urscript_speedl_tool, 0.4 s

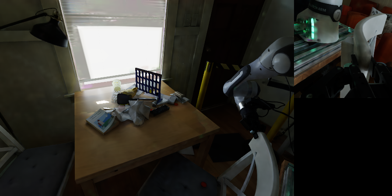R 567 525 508, -19 22 -96, -96 -23 14, 22. Camera 662, 1 52 85, 100 -2 0

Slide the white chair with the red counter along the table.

speedl(in_tool([-0.003, -0.024, -0.056, 0.14, 0.02, -0.03]), a=5)
rq_move(254)
